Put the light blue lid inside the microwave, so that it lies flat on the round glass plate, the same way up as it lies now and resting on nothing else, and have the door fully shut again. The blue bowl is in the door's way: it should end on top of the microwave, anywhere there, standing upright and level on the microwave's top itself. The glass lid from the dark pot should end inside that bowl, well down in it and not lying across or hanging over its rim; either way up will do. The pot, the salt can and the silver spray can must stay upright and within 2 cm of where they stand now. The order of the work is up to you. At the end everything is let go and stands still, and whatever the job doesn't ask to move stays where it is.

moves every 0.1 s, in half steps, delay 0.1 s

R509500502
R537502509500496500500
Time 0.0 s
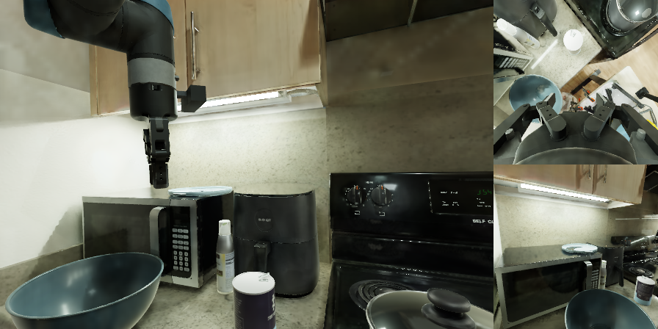C500 R466513355502600501542500409085

R578506517500490500500
R620510520499486502500
R657518517499482502500
R688528507499480502500
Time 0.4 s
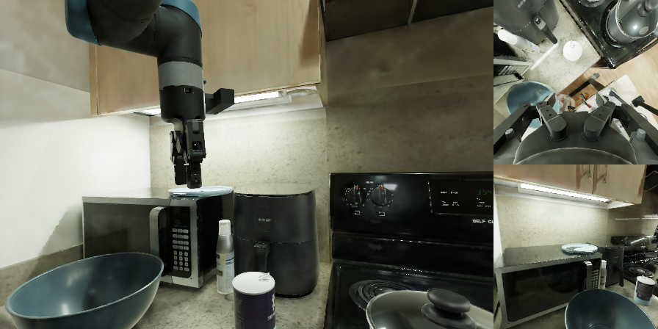C500 R484514358502600501549499413085

R711540492499478502500
R725550473499478502500
R729560453497476503500
R722568430499476502500
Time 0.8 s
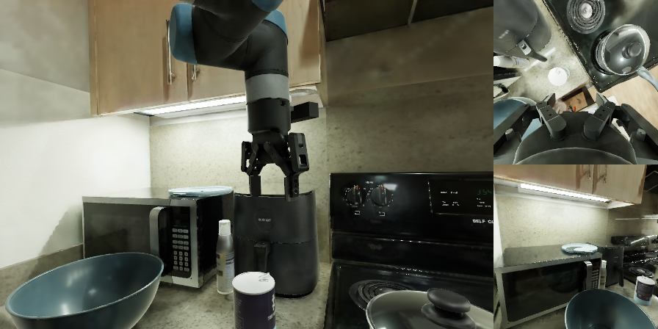C500 R524522355502600500561499420085

R705574416500478503500
R679574409500480503500
R647568413500484503500
R610554426499488502500
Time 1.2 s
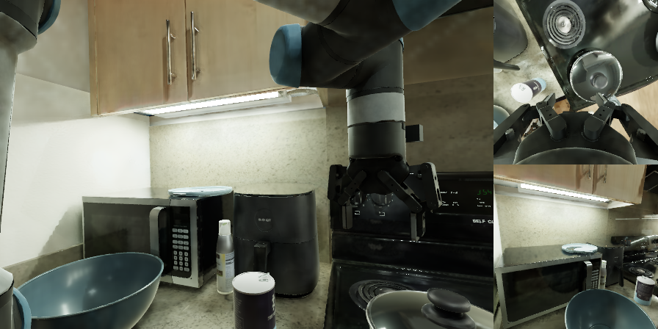C500 R558534340500600500571500429085

R567536450500492500500
R530518478
R507508492
R498504499
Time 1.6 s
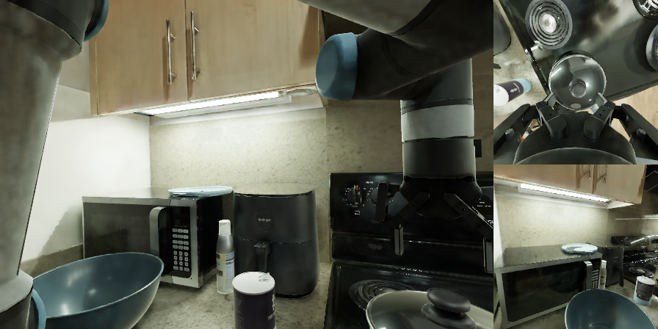C500 R566539334501600500573499432085

R498504499
R498504499
R498504499
R498504499
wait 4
R503528497
R505576491
R504594490
R501562493
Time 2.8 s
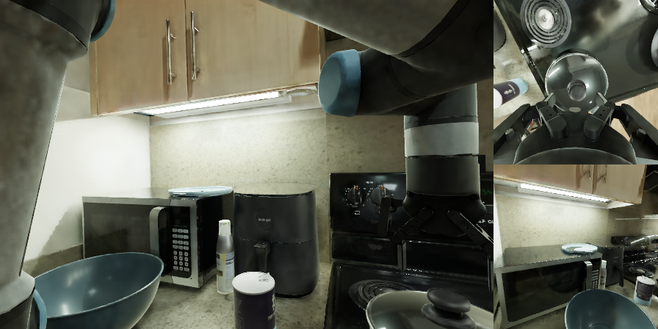C500 R567549332500600500573500432085

R501518498
hold
hold
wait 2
R500498500500500500460
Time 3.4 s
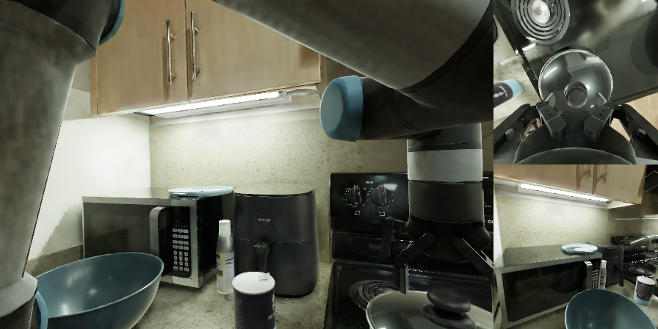C500 R567552332500600500573500432085

R500498500500500500460
R500500500500500500460
R500498500500500500460
R500498500500500500460
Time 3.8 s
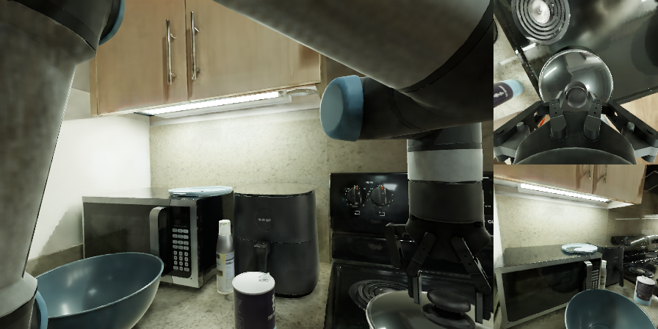C500 R567552332500600500573500432042

R500500500500500500460
R500500500500500500464
R500500500500500500464
R500500500500500500464
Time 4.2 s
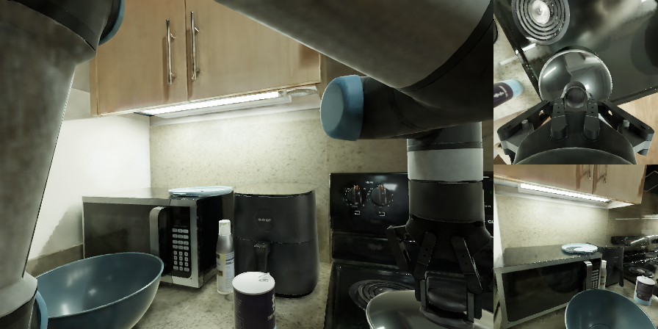C500 R567552332500600500573500432036

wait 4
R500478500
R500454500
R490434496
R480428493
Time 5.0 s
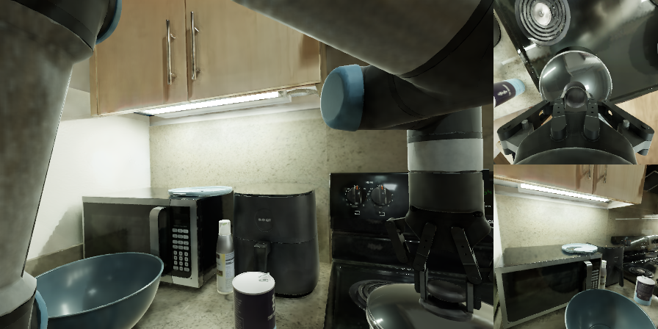C500 R566546332500600500573500432036

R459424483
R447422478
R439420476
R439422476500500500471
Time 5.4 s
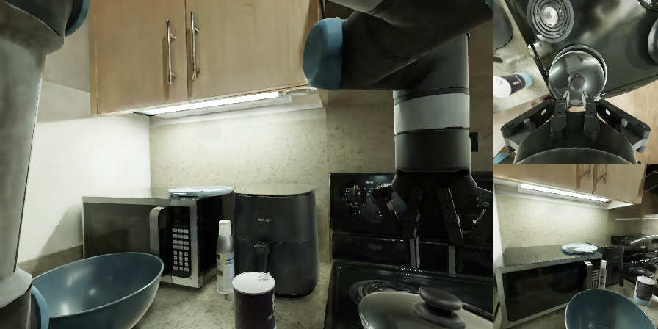C500 R558533329500600500573500432019

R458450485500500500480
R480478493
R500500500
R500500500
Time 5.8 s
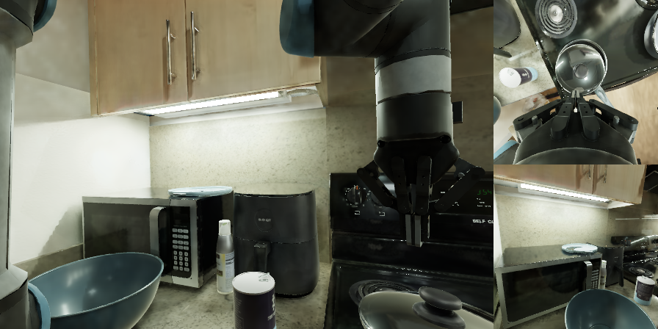C500 R553527327500600500573500432001

hold
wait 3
R507508504499500502540
R513516506499500504540
R519524509499500504540
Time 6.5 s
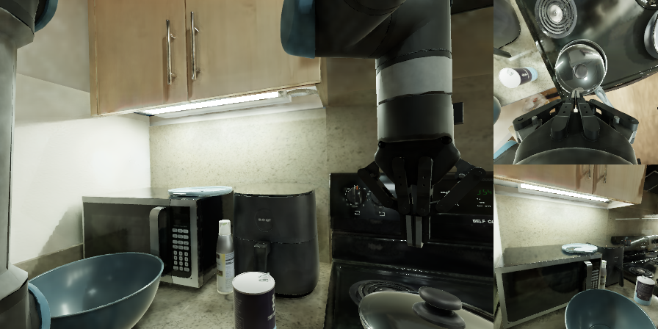C500 R554528327499600500573500432015

R519526509499500504540
R519526511498500506540
R519524511498500506540
R518520510499500504532
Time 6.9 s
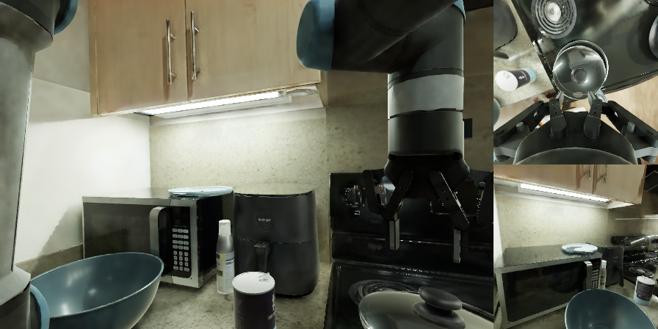C500 R557532329496600499573502431065

R512514505500500503520
R512514505500500503507
R512514505
R513516506499500504500
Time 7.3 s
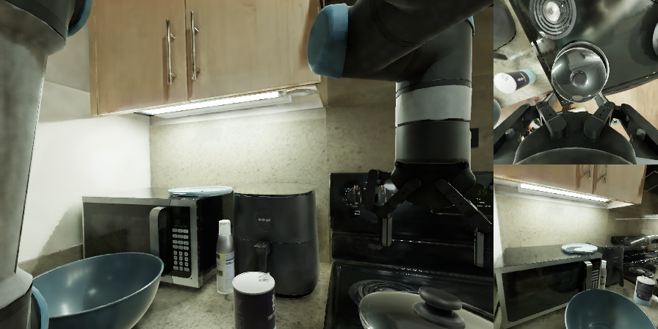C500 R559535329494600499573503431084

R510514506
R510514506
R509514505499500502500
R509512505
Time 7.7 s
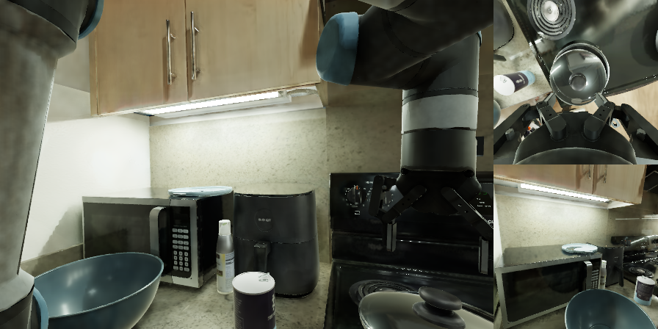C500 R561537330493600498573504431084

R509512505497500503500
R507510504
R507510504
R505508504
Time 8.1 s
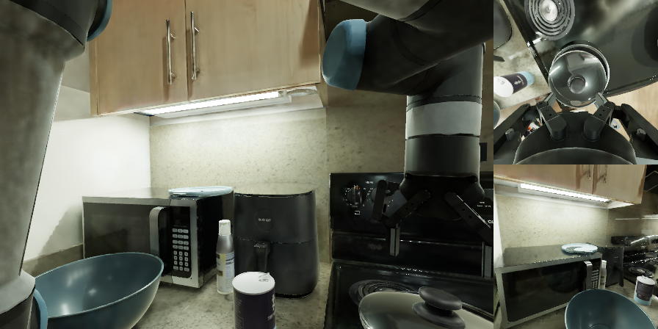C500 R562538331492600498572504431084

R506508505500500503500
R505508504
R506508502
R504508501
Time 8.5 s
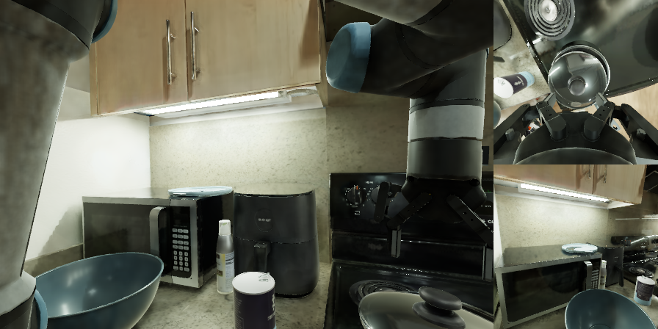C500 R563539331491600498572505431084

R506508502
R506506502
R506506502
R505506504499500502500
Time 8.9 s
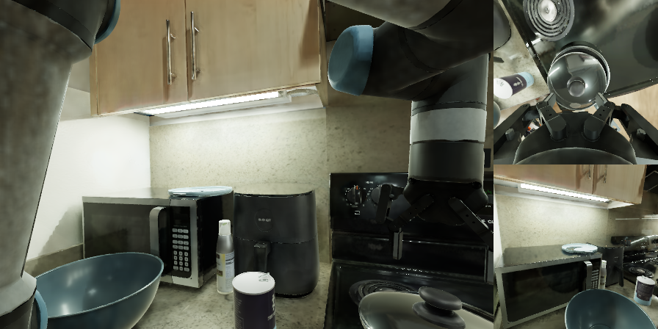C500 R564540331490600498572505431084

R505508504
R505508504
R504508501
R504508501500500503500
